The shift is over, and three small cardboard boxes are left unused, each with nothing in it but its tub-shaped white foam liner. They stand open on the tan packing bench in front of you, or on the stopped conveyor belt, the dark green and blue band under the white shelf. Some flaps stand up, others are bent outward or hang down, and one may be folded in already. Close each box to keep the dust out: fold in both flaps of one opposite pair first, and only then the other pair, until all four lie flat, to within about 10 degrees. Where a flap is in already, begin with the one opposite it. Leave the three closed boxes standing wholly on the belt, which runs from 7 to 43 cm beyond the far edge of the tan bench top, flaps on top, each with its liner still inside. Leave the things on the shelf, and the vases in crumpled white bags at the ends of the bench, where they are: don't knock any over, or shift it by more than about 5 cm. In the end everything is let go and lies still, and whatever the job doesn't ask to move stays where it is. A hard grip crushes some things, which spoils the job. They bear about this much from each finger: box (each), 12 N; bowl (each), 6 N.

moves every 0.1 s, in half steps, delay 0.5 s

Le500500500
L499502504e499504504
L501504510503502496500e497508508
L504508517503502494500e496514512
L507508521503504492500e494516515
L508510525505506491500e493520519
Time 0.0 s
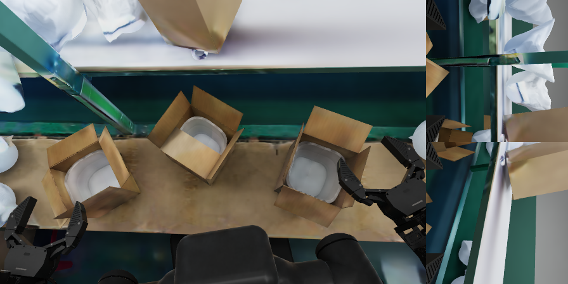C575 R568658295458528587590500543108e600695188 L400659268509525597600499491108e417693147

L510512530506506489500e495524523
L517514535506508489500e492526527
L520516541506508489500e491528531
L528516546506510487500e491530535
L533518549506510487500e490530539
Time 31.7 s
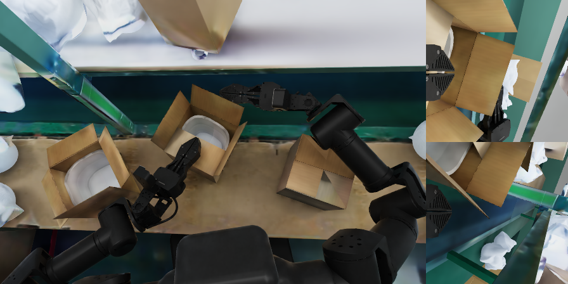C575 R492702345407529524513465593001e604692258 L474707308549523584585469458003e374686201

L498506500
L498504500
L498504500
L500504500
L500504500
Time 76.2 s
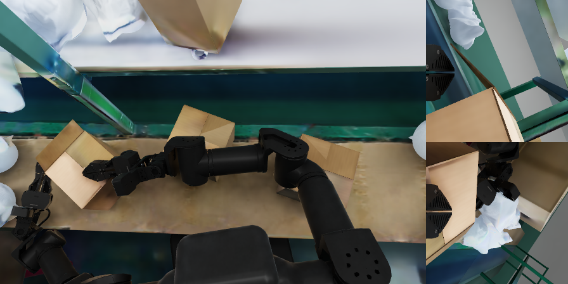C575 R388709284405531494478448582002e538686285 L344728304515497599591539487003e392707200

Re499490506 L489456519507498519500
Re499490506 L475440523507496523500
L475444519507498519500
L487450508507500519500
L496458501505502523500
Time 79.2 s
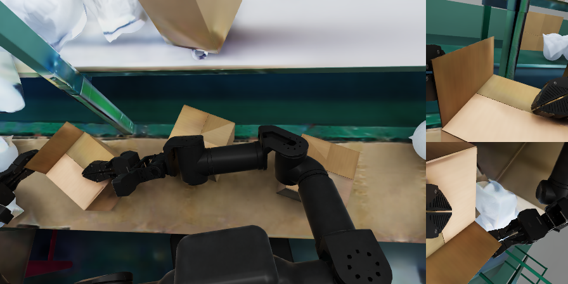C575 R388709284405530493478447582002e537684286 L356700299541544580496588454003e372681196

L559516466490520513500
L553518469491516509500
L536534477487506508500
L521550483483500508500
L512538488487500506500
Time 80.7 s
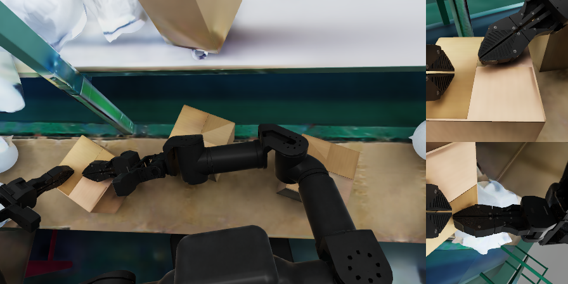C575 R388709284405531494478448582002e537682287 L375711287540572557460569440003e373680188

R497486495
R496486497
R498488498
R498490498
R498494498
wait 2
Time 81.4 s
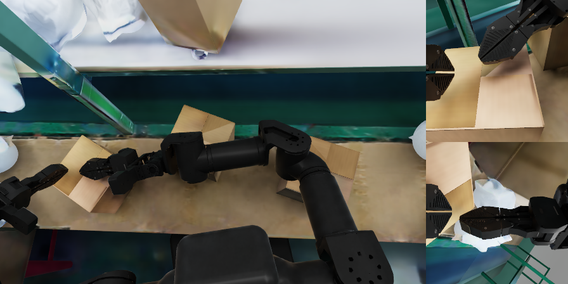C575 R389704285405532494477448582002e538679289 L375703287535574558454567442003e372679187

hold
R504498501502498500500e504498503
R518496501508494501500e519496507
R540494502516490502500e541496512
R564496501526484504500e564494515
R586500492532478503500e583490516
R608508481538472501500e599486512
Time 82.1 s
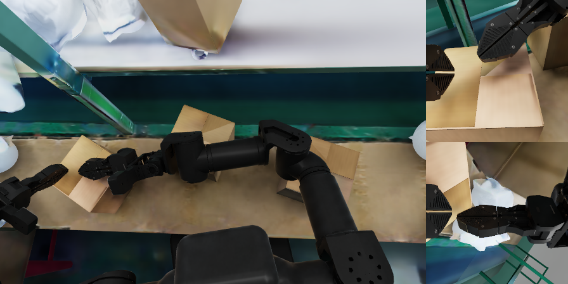C575 R388702285405531494477448582002e539679289 L375703287535574558454567442003e372679187

R630516466543468498500e614482506
R652534455548464493500e626476498
R670548442550460487500e633470487
R687562434553458483500e635464473
R702574428554456477500e637460459
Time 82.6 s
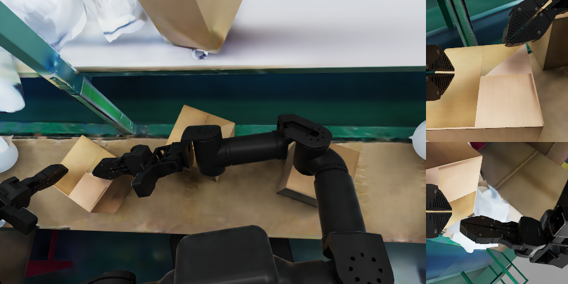C575 R403700283406530486468431565002e552677291 L375703287535574558454567442003e372679187

R712584430555456471500e633456444
R715586436555458470500e625454433
R714584446553462467500e614452421
R706578457551466467500e603454414
R690566469547468466500e588458410
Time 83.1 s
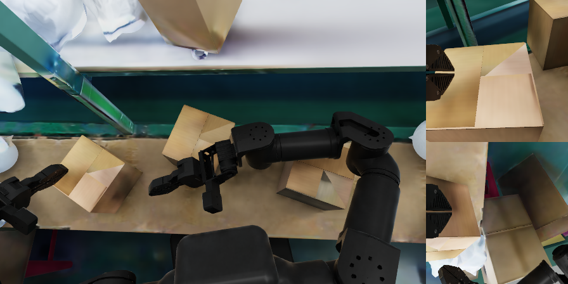C575 R445711268418549471446417513002e584670288 L375703287535574558454567442003e372679187

R673552478543474466500e571462411
R649538489541478469500e559466414
R626526494534482475500e546472422
R599518498527486478500e534478434
R571510500521490483500e521484451
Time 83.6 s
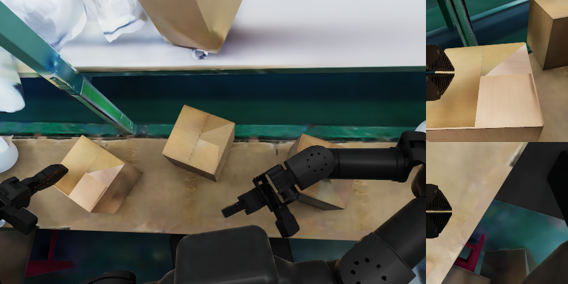C575 R499733254448582478431444454002e612659270 L375703287535574558454567442003e372679187

R539504497511494492500e512490469
R516502498e506494485
R504502499
hold
hold
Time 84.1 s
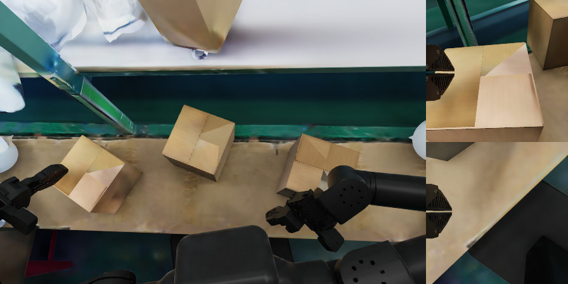C575 R532741253472596500432480429002e625652252 L375703287535574558454567442003e372679187

hold
R506508499496514499525 L529504494489506506525
R512514502492528501525 L556506490476512513525
R518520501490532501519 L572504488471518516519
R518520503490532501507 L573508484471518516507
R516520500490532501500 L573508484471518516500
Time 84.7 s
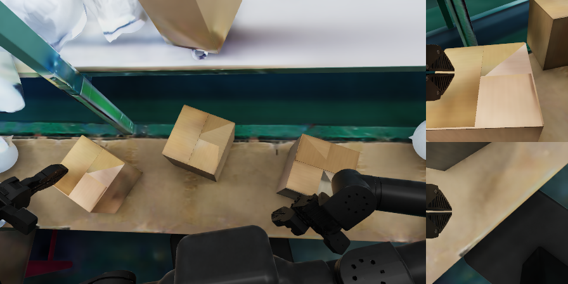C575 R535741253474597503433484427002e626651248 L375703287535574558454567442003e372678187

R518520501490534501500 L573508484469518516500
R518518499492532501519 L572508478471516516520
R520518499494532501519 L571510472475514517520
R514512498496520501515 L550506479484508510515
R514512498496520499506 L550504479484508510506
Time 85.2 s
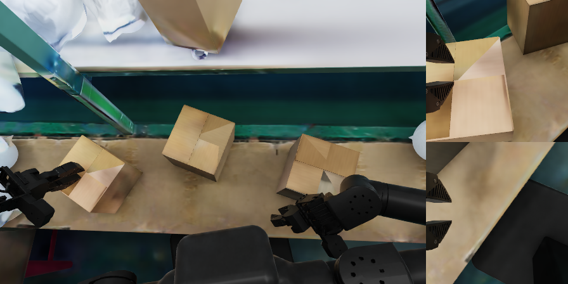C575 R538745254474596503419480445027e628649241 L388704284530588537441548435027e369670190

R516514502496528499500 L558506474480508513500
R514512498496520499500 L548504479484510510500
R511510495496516501507 L537512479487506506507
R512510500498518502506 L540518475487500506507
R516510498498522500511 L540534473485496506511
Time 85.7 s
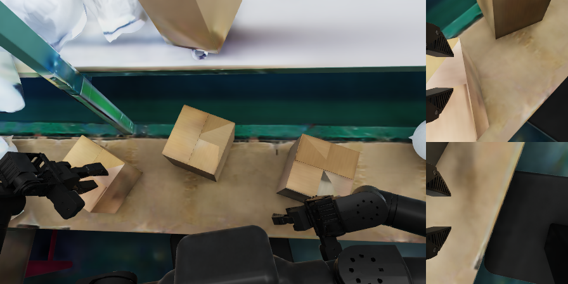C575 R541748254473596504408476468045e630646233 L403705279522596515430526434045e365658198

R514510498498522500508 L532548476483492506508
R514510498498522500518 L517564480485488508518
R518510499498524500515 L511572481488486512515
R520508499500526500511 L509574481488486514511
R520508499500524500523 L502572484492488513524
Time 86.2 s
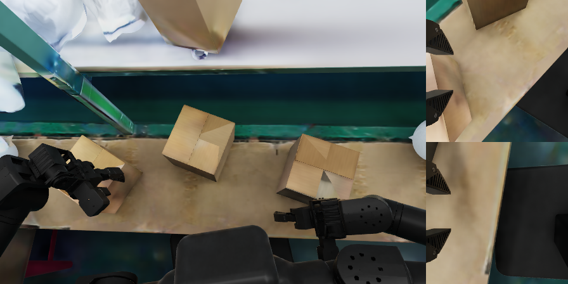C575 R544751255473596507404475485051e631644227 L414708274515599501426512433052e364649205

R520506499500524500520 L492574489498490514521
R514504500502516500515 L493556491499494510516
R514504498502516500506 L495554491499494510506
R516504500502520498500 L490562497500490512500e504504527
R514504500500518498500 L494554489499492510500e503508523
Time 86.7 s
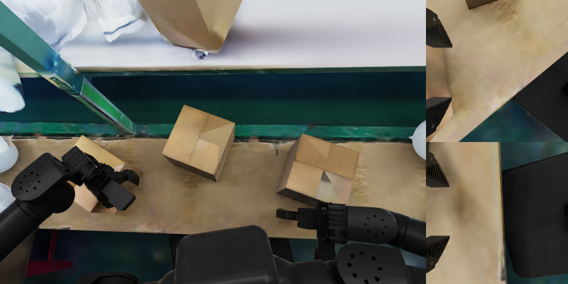C575 R549753256475596513403475506072e631641221 L418724271506600492435498424072e365645211

R512504498500514500500 L495546491501494506500
R514504500500514500500e497500475 L494540497503496507500
R512502500500512500500e497502475 L495536493501498504500
R509502507502508498500 L494528497503498505500
R509502509502506498500 L492524499
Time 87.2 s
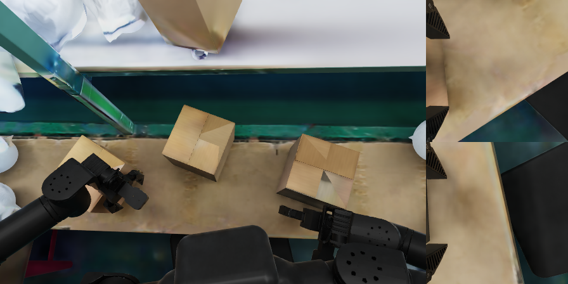C575 R552754257478596519406474521089e630639215 L415739269495600492442491419091e365644217

R507502507502506500500 L494520499502498502500
R507502507 L492516501
R507502505 L494512501502498502500
R507500505502504498500 L494510501
R505500505 L496510499
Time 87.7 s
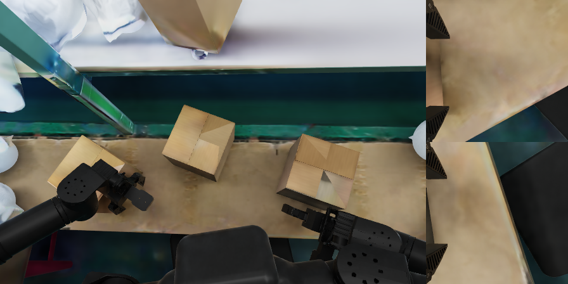C575 R555755257480596521408475530089e629638212 L413748269491599494445490417091e366645220

R504502503 L496512499502500502500
R503502505500504500500 L496512501
R504500503 L498506500
Re497504490
hold
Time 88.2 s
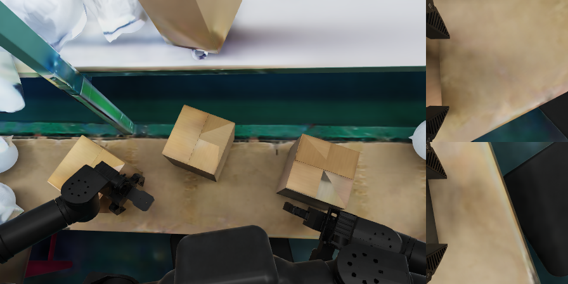C575 R556755259481595523409474532089e629638211 L412751269490599495446490416091e366645221

hold
hold
hold
R506500513508502499500 L489500508505500511500
R510498528514504498500 L475498517507502521500
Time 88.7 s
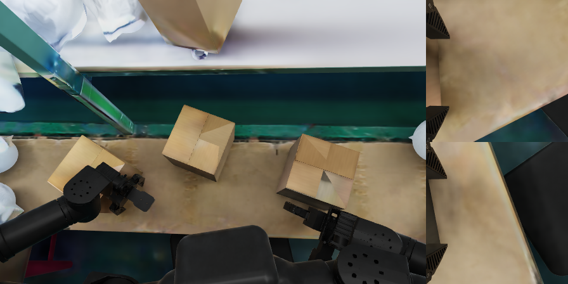C575 R556755259481595524409474533089e629639210 L411753269489599496446490416091e366645222

R512496532516506498500 L476496513506504525500
R510494532518504499500 L474496512506504527500
R516494533517500496500 L464496513501510524500
R519494535513496494500 L454496514495516520500
R522494542513496494500 L443494520495518520500
R520492543513494494500 L442492526497518522500
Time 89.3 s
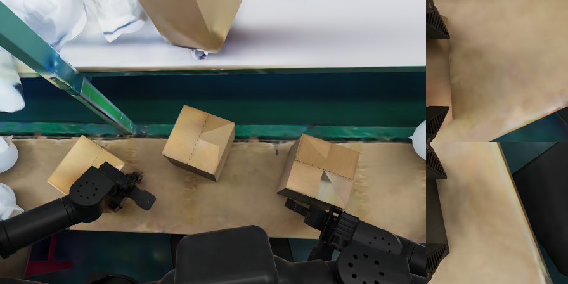C575 R558755263483594530410473533089e629639208 L407752272478598500447488416091e367644226

R520492543513494494500 L444492526497518522500
R518492545513494494500 L446490527497518520500
R518492545513494494500 L445490529497518520500
R516492545513492494500 L445490529497516520500
R514492544513492494500 L447492531497518518500
